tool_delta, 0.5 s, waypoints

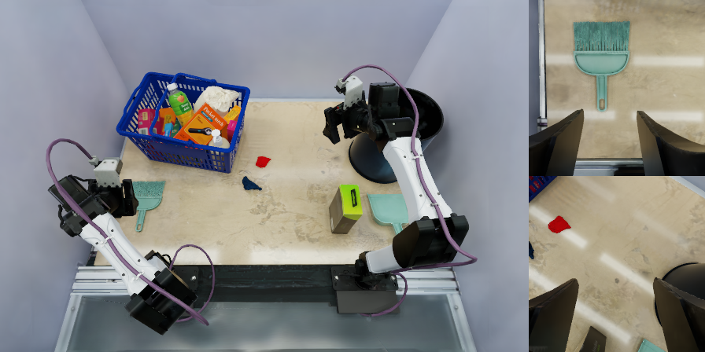R 218 693 556, -43 58 69, 83 -3 55, 80. L -398 786 348, -1 71 71, 100 0 1, 55. Camera 978, 1 88 48, 100 -1 0

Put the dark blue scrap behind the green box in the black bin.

R452336606514521494501 L500500500500500500499
